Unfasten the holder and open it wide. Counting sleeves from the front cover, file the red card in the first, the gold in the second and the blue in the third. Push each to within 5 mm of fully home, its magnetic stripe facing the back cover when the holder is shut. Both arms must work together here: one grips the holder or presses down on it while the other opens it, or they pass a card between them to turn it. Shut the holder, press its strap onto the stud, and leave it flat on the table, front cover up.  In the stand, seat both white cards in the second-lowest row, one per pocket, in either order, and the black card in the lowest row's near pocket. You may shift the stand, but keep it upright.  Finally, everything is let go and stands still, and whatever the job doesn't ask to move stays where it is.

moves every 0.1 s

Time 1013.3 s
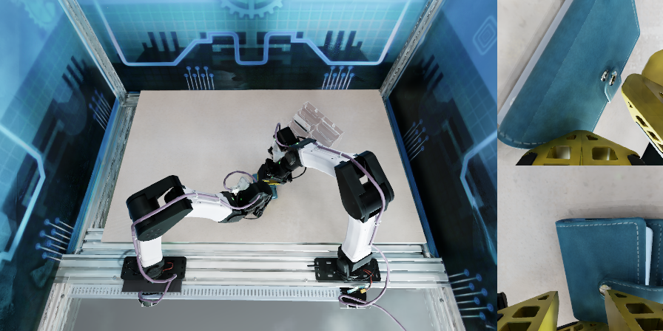C561 R510730362447585498585553502032 L515736351550571551546429553000

L487527489495501507500
L487527489494501507500
L487527489494501507500
L487527489494501507500
L488523490494501507500
L489518492495501507500
L491514493494501507500
L492510495494501507500
L493505496494501507500
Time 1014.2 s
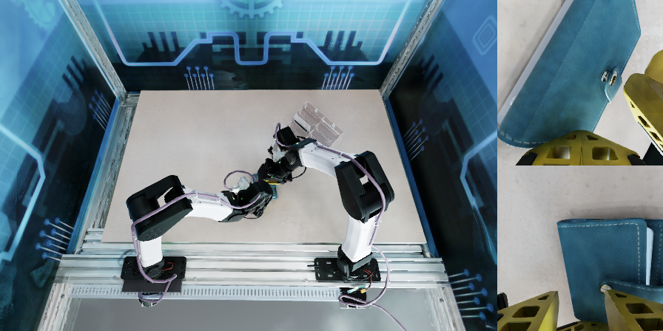C561 R510730362447585498585553502032 L515736351548572550548431554000

L495501497495501506500
L496499497496502505500
L497496497496502503500
L498493497497502502500
L499490497497502502500
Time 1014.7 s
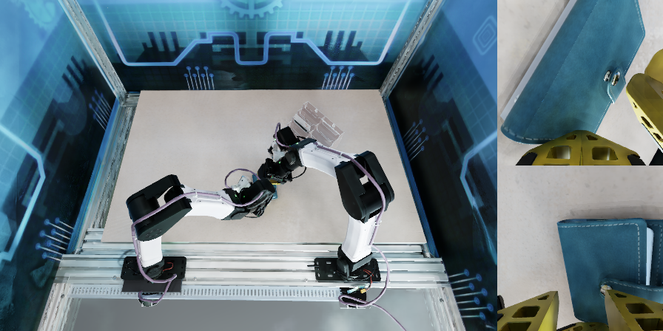C561 R509730362447585498585553502032 L514736351545575548551434556000

L499490498
L499490498
L500490498
L500490499
L500490499
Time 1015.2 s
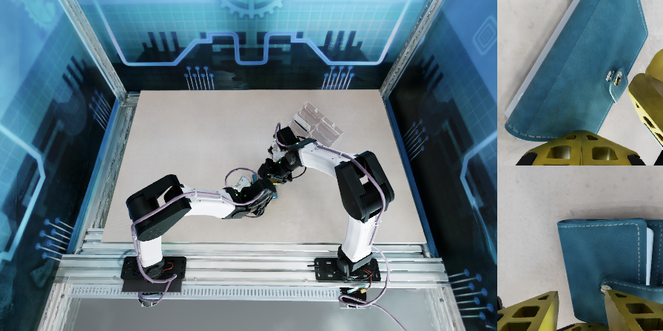C561 R509730362447585498585553502032 L514736350544577547552436556000

L500490499
L496483497
L493477497
L491472497502500497500
L489471497503500496500
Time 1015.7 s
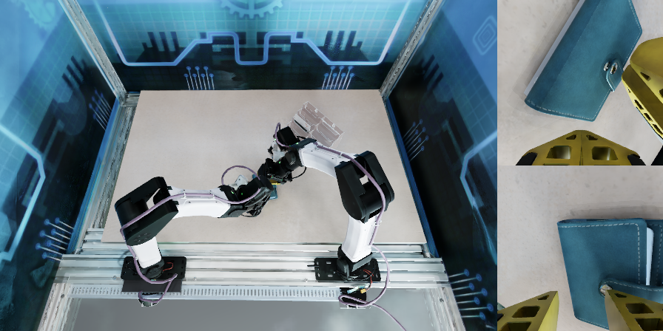C561 R509730362447585498585553502032 L511730348543579544554438557000

L474470492502505498500
L461469487501510500500
L456470488501513501500
L459473490501514501500
L464482490500515502500
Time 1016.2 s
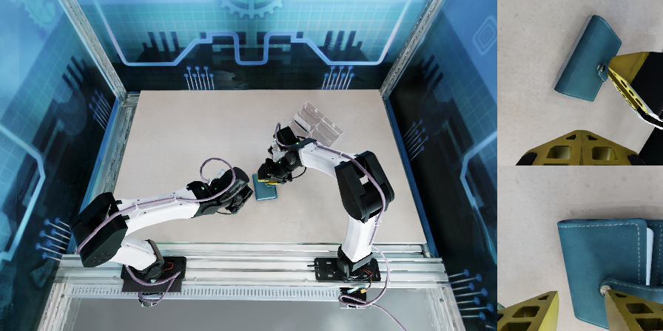C561 R509730362447585498585553502032 L495717345548578540558438553000

L463489490499516503500
L462491491499516503500
L464490493500516502500
L464490493500517502500
L465492494500518501500
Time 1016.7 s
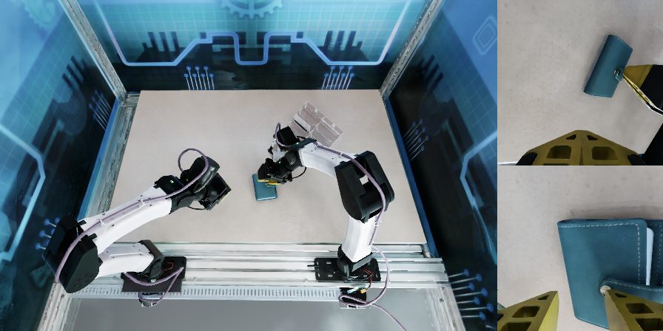C561 R509730362447585498585553502032 L478712344549581531566442547000

L466494494500518501500
L479495494501515500500
L486495495502515500500
L489493498503514499500
L488490503504511498500
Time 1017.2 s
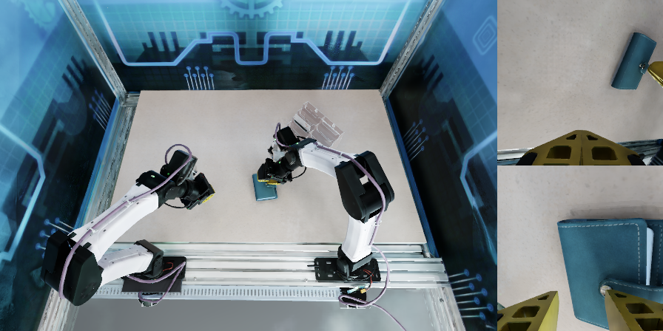C561 R509730362447585498585553502032 L466713342549585521574447542000

L491487505505510497500
L496485506506509496500
L498484508507508496500
L499485509507507496500
L499485510507507496500
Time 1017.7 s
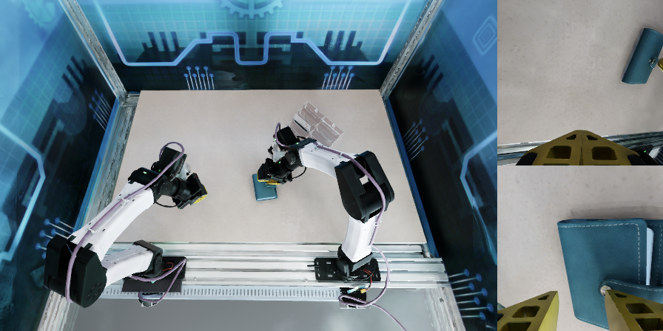C561 R509730362447585498585553502032 L461712341550585516576448538000

L498485511507507496500
L499485511507506497500
L502487510507505497500
L505489509507504497500
L506490510506503497500
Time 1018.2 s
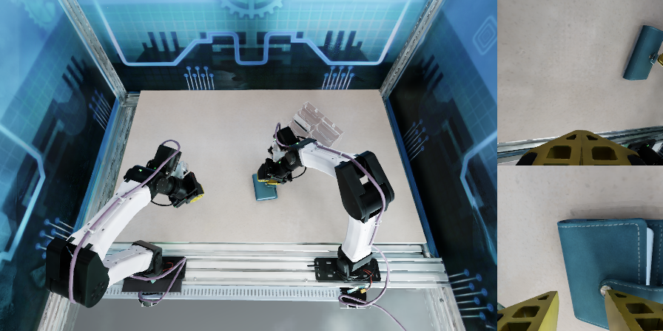C561 R509730362447585498585553502032 L459711341551585515578448535000

L506490511506502497500
L506490511507502497500
L506490512507502496500
L505490512506502497500
L505491511506501497500
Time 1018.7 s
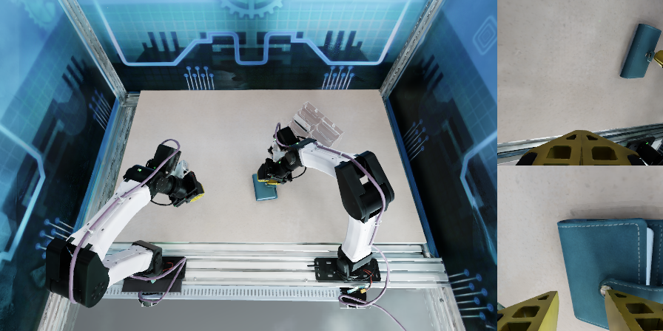C561 R509730362447585498585553502032 L460710341552584516577446533000

L504494510505501498500
L502498506503500499500
L501500503
L500501501
L499502500
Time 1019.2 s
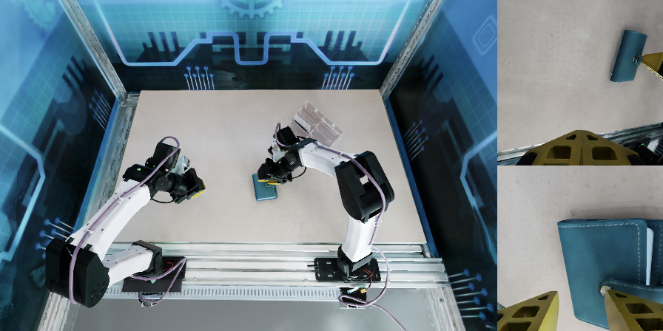C561 R509730362447585498585553502032 L461708344554582519576443530000

L499502499
L499502499
L499502499
L499502499
L499502499
L499502499
L499502499
L499502499
L499502499
L499502499
L499502498
L499502498
R500488500500500500483 L499502498499500500540
R500475500500500500483 L499502499499500500540
R507463503504496495490 L500502498499500500540
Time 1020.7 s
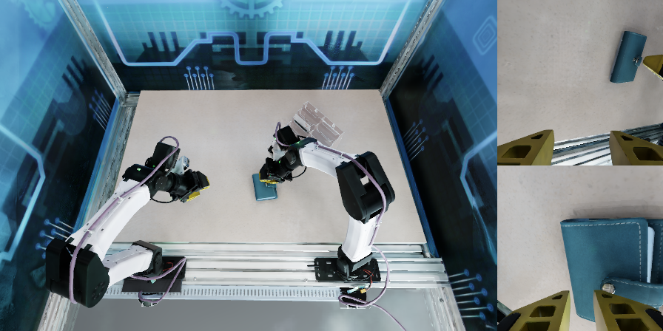C561 R509727362447585498585553502016 L461708344554582520576443530043

R515454507508493489500 L500502498499500500540
R526458510511490483500 L500502498499500500540
R537467509510489479500 L500502498499500500528
R546479509509489476500 L500502498499500500512
R553486511509489474500 L500502498499500500505
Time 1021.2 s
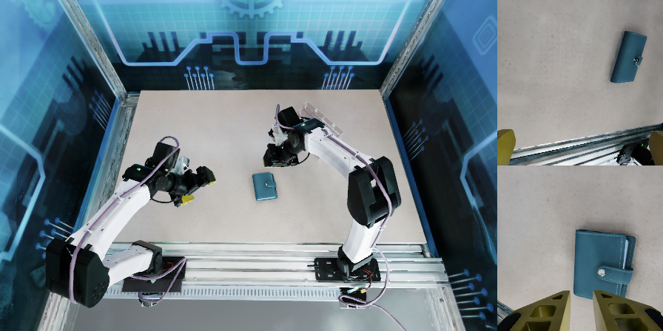C561 R515712369459591507590539521015 L461708344554582519576443530093

R556491515510489474500 L500502498
R556492518510489474500
R554496521511488475500
R554499523511488475500
R540502516507491480500
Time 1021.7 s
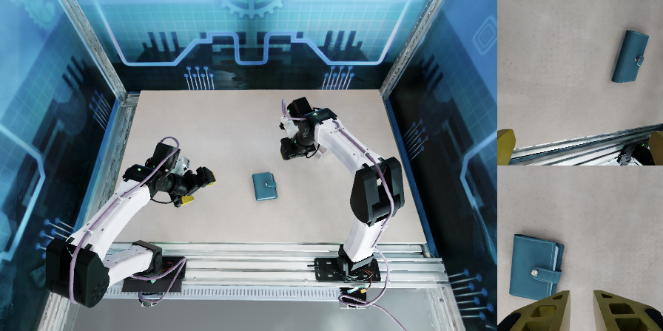C561 R532709376480596517592513537015 L461708344553582519576443531093

R539504518508492480500
R540505522509491479500
R533505519507493483500
R536509524508493482500
R537514528510492481500
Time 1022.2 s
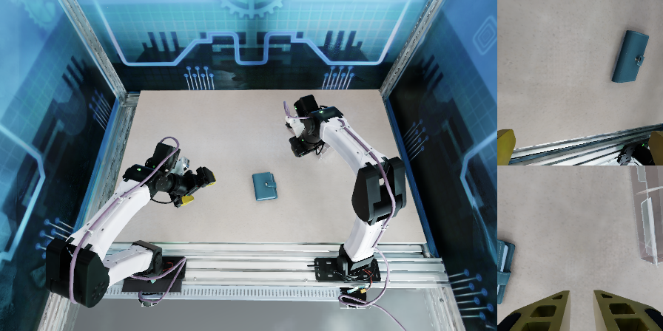C561 R542709382494597525588493547015 L461709344553582519576443531093

R530514524508494484500
R530520523507494483500
R527522523507494483500
R527525523507494483500
R523523518504497486500
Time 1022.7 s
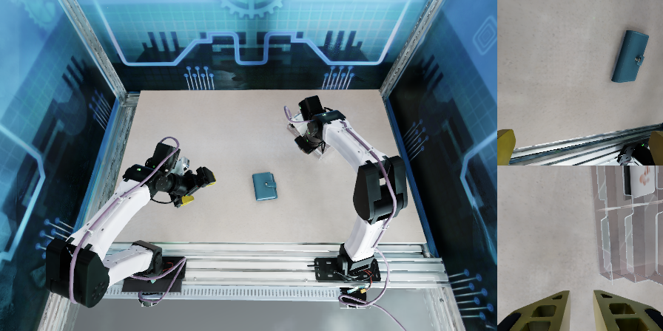C561 R550712389505593536581475553015 L461709344554582519576443531093

R520522517504498487500
R517521516503498488500
R516523515503499489500
R516523513502499490500
R516522512501500490500
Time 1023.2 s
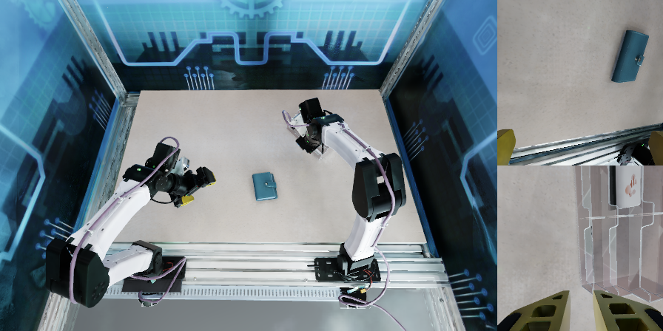C561 R552715393510590541576466556015 L461709344554582519576443531093

R516520511501500490500
R515520511501501491500
R515521509501501491500
R514520507500502492500
R513518505499502493500
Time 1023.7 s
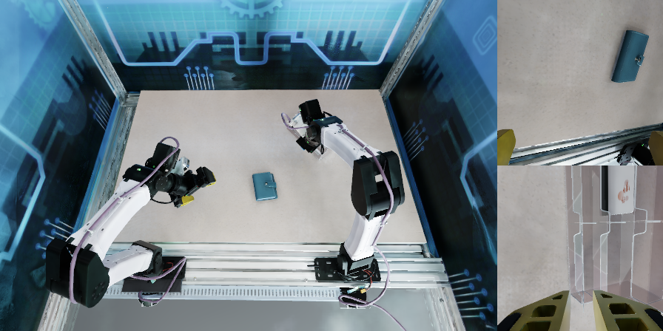C561 R554717396513588545572460557015 L461709344554582519576443531093

R512516503499503494500
R511516502499503495500
R511516501498503495500
R511516501498503495500
R509513501498503496500
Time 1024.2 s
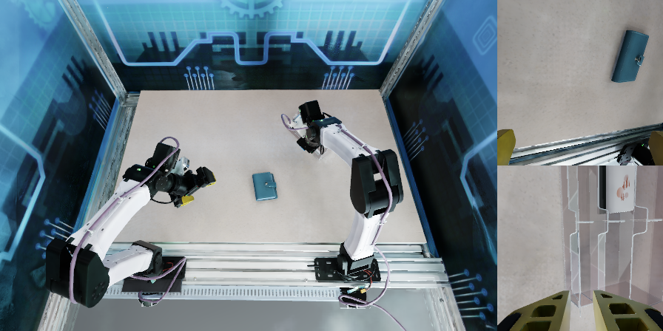C561 R556719397516588544572459556015 L461709344554582519576443531093

R506509500499502497500
R503503500
hold
hold
hold
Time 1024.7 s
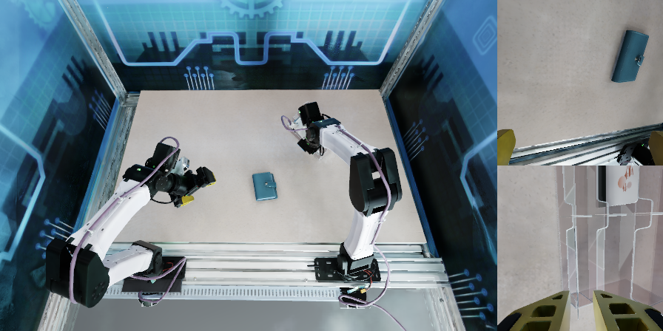C561 R557721397519588544571457555015 L461709344554582519576443531093

hold
R501507501
R501513503
R502516504500500499500
R503516504
R503512504
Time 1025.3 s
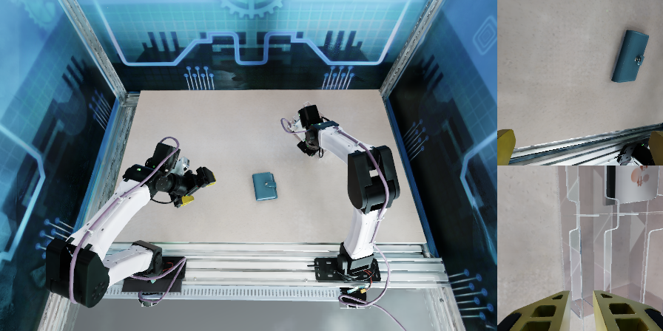C561 R558725397520588543571457555015 L461709343554582519576443531093

R503509505
R503508505
R503509504
R503510503
R502508502
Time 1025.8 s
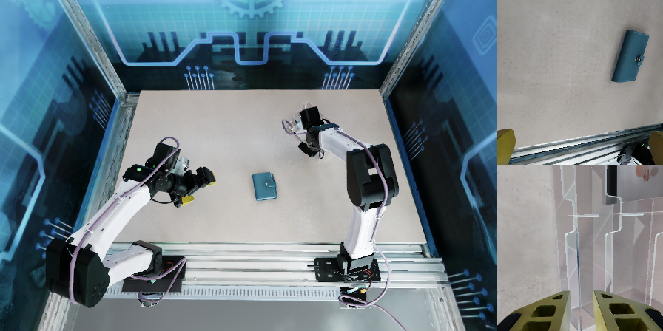C561 R559728399520588544572456555015 L461709343554582519576443531093

R501505502
R499502501
hold
hold
R499502500
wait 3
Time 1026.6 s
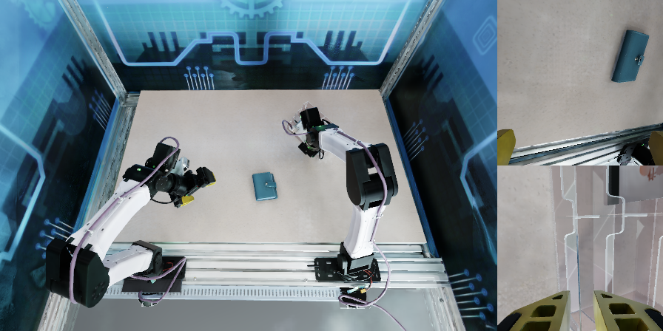C561 R559729399520588544571456555015 L461709343554582519576443531093

hold
hold
R499500500500499501485
R500499500500499501485
hold
hold
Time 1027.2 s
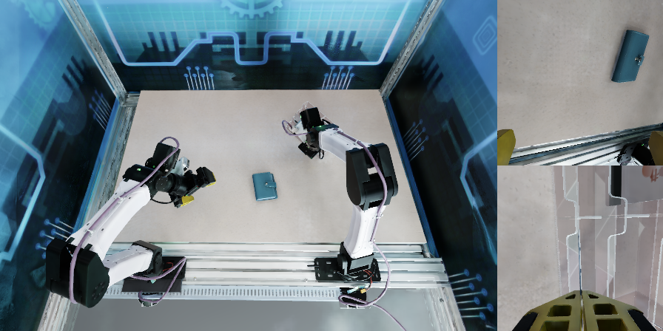C561 R559729399520588544571456555000 L461709343554582519576443531093

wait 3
R496489497
R493478494
R492471492
R491465490
R490458490
R488454491
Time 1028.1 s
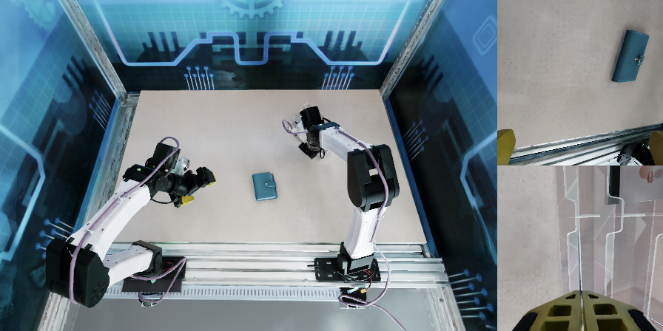C561 R559726397520589541570458557000 L461709343554582519576443531093

R489459494503501501500
R492466496503501501500
R495461499499501506500
R496452501495501511500
R501452509493501515500
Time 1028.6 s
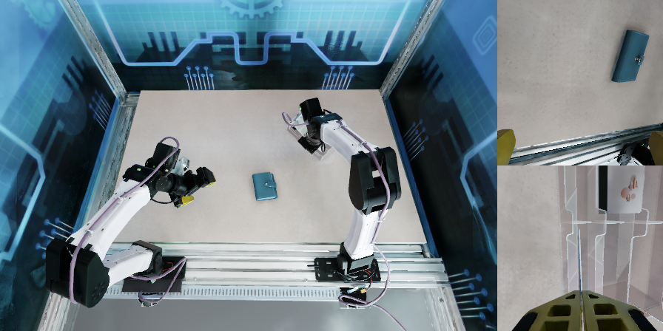C561 R556716398515590541572462558000 L461709343554582519576443531093

R508464510492501515500
R512485504488501513500
R504502495487499509500
R499505493487497508500
R498501495490496507500
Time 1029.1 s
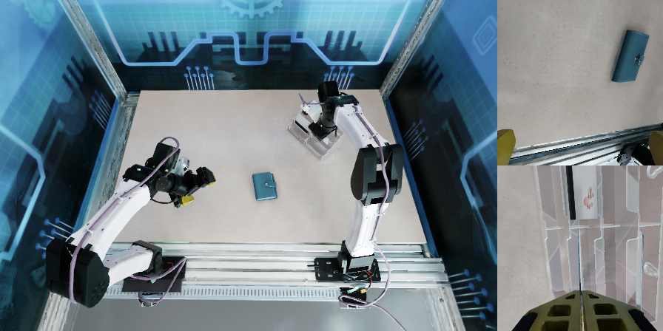C561 R562711402504594533578477558000 L461709343554582519576443531093

R499496501493497507500
R503496501494498507500
R502496500494498506500
R501497500494498506500
R500497500494498506500
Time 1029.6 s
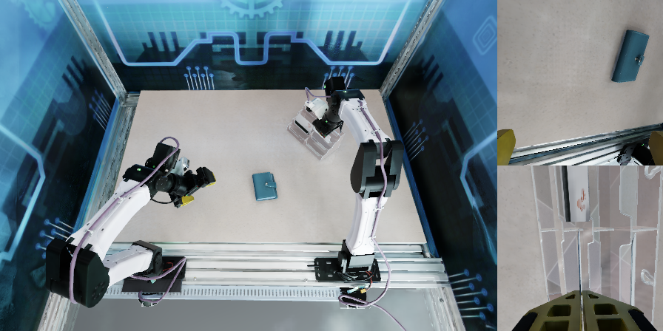C561 R565712405498596528579485559001 L461709343554582519576443531093

R499496499495498505500
R497495497496499504500
R495494495497499503500
R495494495498499502500
R495493496498499502500
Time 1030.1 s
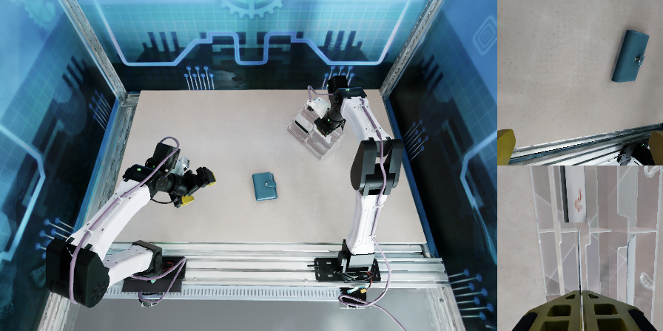C561 R565713406495596526580488559001 L461709343554582519576443531093

R495493496
R496494497
R497497497
R498500498
R498500499
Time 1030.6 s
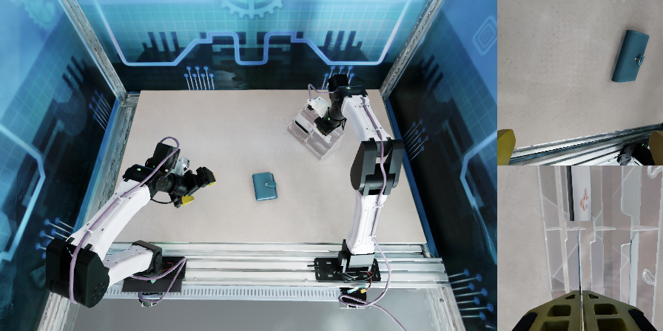C561 R565711405494597525579490560001 L461709343554582519576443531093

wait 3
R502502500
R503504498500499500500
R504506496500498500500
R504508494
R504508494
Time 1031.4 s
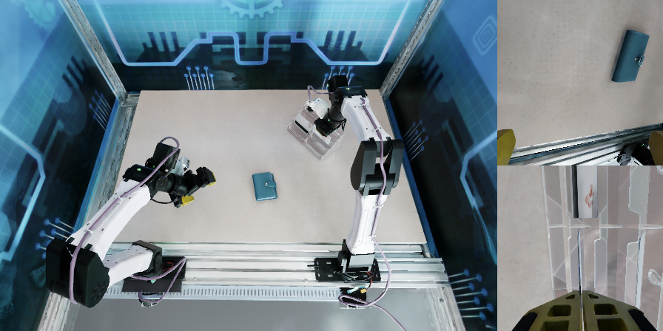C561 R564713403493597523578491562001 L461709343554582519576443531093

R505504497
R504502500
R504504500
R503506500
R503506501
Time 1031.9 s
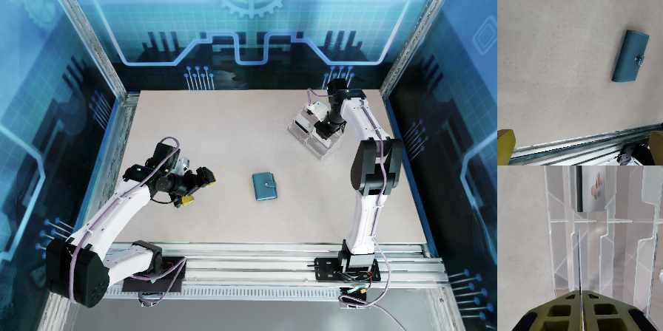C561 R565715403493597521578492562001 L461709343554582519576443531093

R503505502503500500500
R503506502503500500500
R503509501503500500500
R503511500
R502511500
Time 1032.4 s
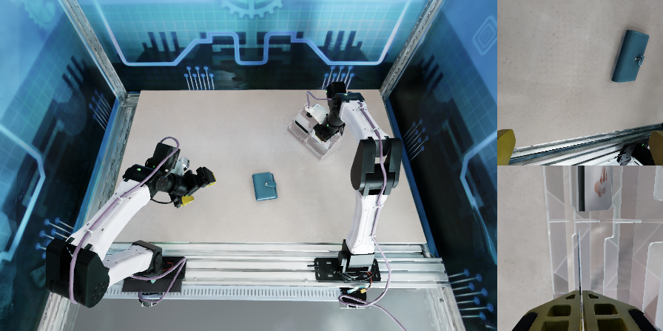C561 R565719402493598521578492562001 L461709343554582519576443531093

R502506501503500500500
R502504502504500500500
R501505502504500500500
R501507500
R501507500
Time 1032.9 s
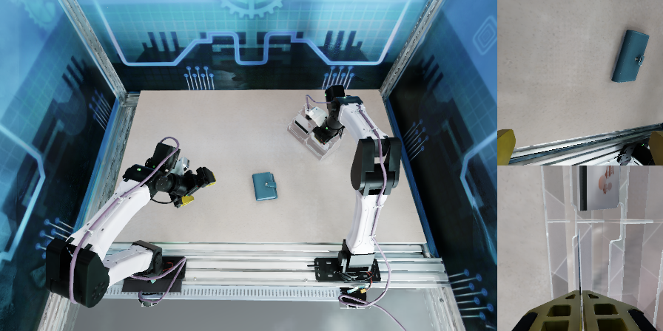C561 R565722402493597522578492562001 L461709343554582519576443531093

R501504501503500500500
hold
hold
hold
hold
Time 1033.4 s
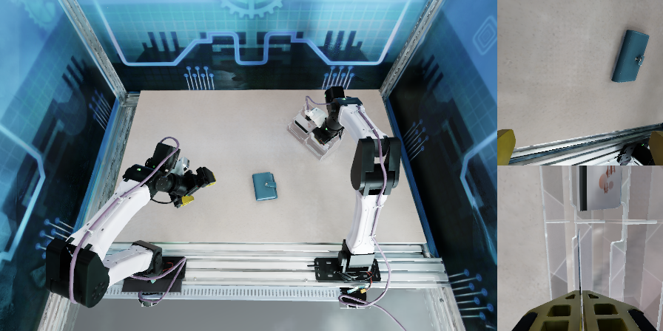C561 R565723402493597522578491562001 L461709343554582519576443531093

hold
hold
hold
hold
hold
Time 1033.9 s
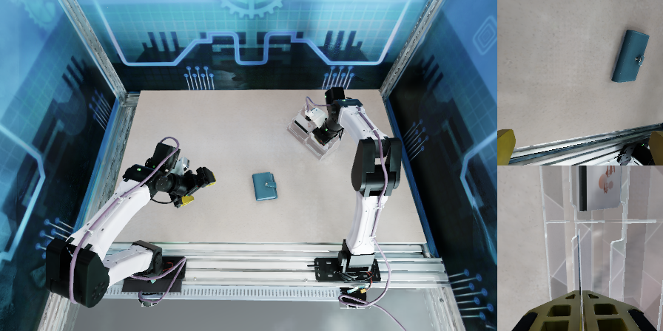C561 R565723402493597524578490562001 L461709343554582519576443531093

hold
R501499499500500500514
R501499499500500500514
R501499499500500500511
R501496501
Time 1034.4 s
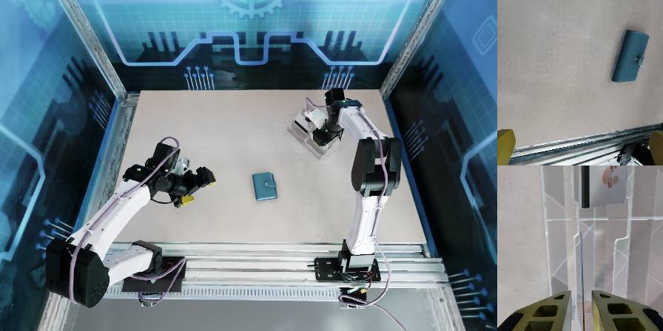C561 R565724402493597524578491562014 L461709343554582519576443531093

R501496502
R500496501
R500496501
R500496501
R500496501
R500496501
R500496501
R500496501
R500496501
R500496501
R499496501
R499496501
R500497501
R500497501
R500499500
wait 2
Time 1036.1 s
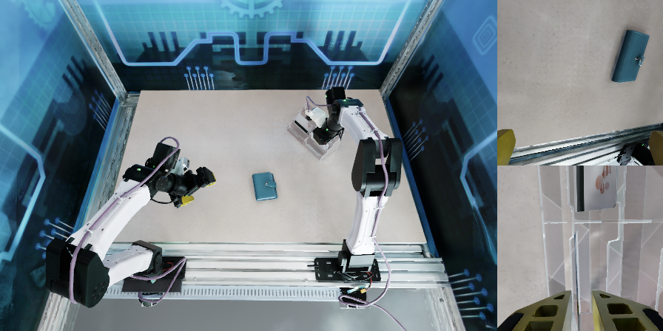C561 R565722403493597525578490562014 L461709343554582519576443531093

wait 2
R500495498
R500488497
R501482497
R501478496
R501485496
R500494496
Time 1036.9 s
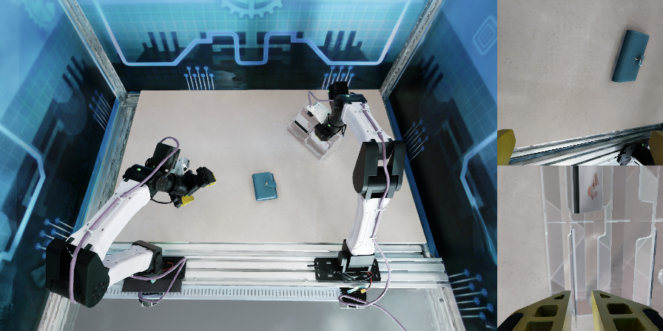C561 R565716403493596526578489562014 L461709343554582519576443531093

R500488492502500494500
R499477490506500489500
R505467495511501484500
R509465499512501481500
R512485505509501482500
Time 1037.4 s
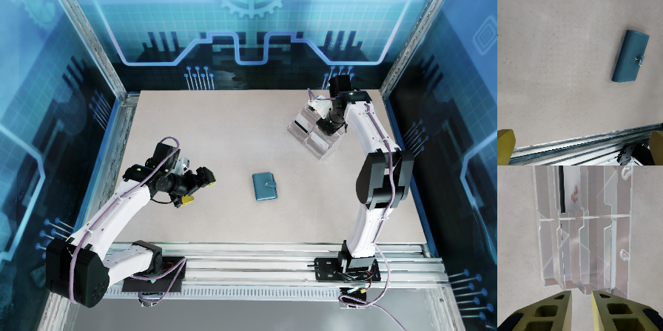C561 R566702401503593537576473560014 L461709343554582519576443531093

R514504509506502485500
R513514511504501488500
R509515512504501490500
R507514512504500491500
R507514513504500491500
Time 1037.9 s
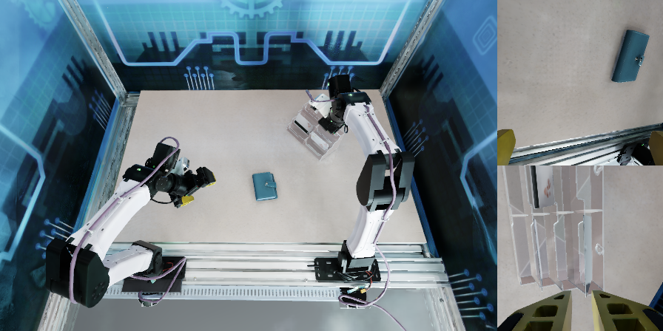C561 R570701403513590542573462557014 L461709343554582519576443531093

R507515513504500492500
R506515511503500493500
R504515509502500494500
R502515507501501495500
R502516505500501496500
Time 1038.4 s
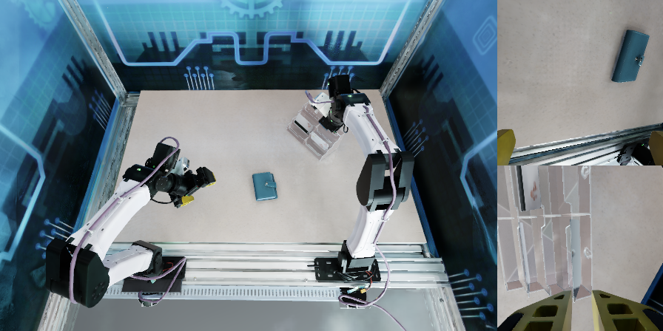C561 R572701405517588545571458556014 L461709343554582519576443531093

R501516504500501496500
R501516504499500496500
R500515503499500497500
R498511504
R497511503
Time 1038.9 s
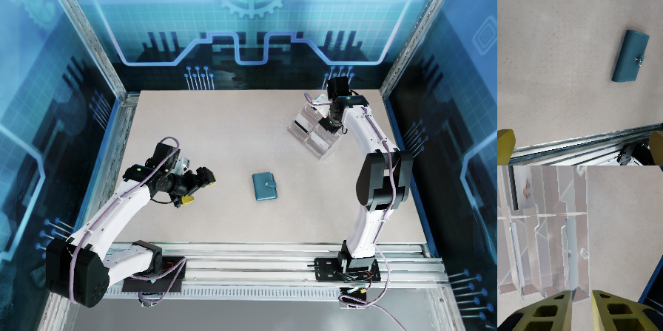C561 R572703406520587546571455555014 L461709343554582519576443531093

R498510501
R499507499
R500503499
hold
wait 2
R500504502502500497500
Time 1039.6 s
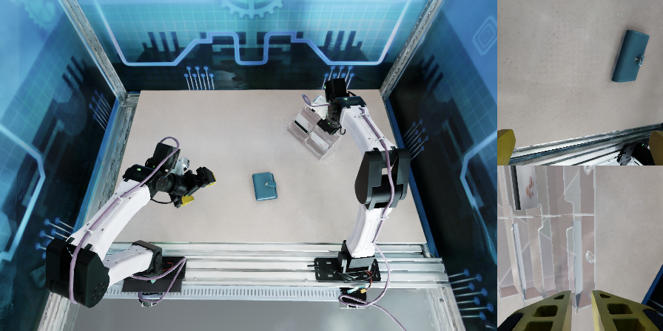C561 R572705407520587545570455555014 L461709343554582519576443531093

R499509503504500495500
R498513505506500492500
R498511507508499491500
R500501509508500494500
R502494509508501496500
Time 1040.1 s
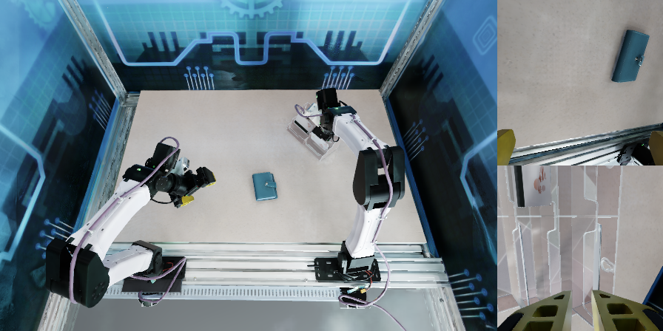C561 R571712407526584548565448555014 L461709343554582519576443531093

R505493509506501498500
R506498507504501499500
R506502505
R507505505
R507506504
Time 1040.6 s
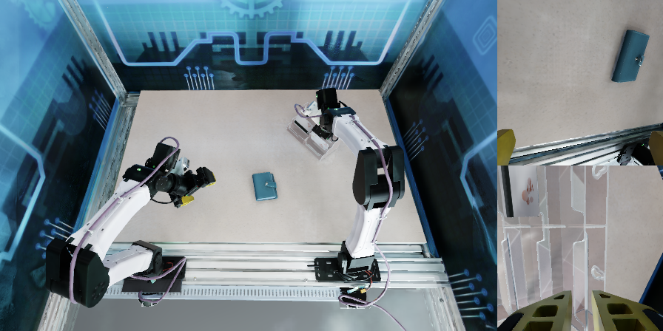C561 R571712409527582551564445554014 L461709343554582519576443531093

R507507504
R509507504
R509507503
R509505502
R508503501
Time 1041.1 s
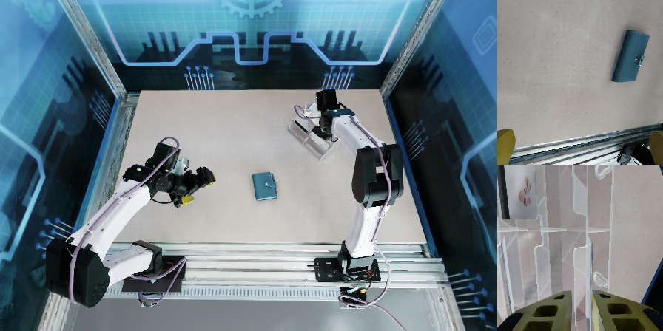C561 R571714410527581551564445554014 L461709343554582519576443531093

R507502501
R507501501
R507501501
R506501500
R503501500
hold
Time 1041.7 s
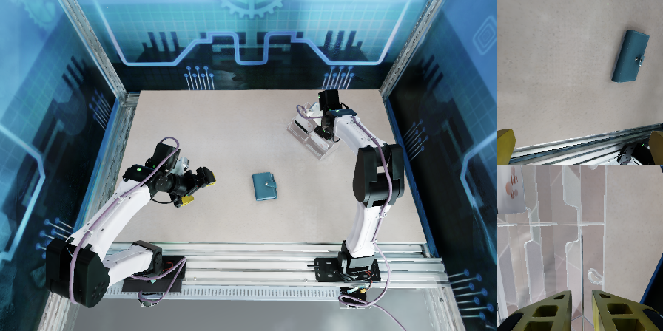C561 R574714410528581551565445553014 L461709343554582519576443531093

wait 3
R499501501
R500502501
R500502501
hold
hold
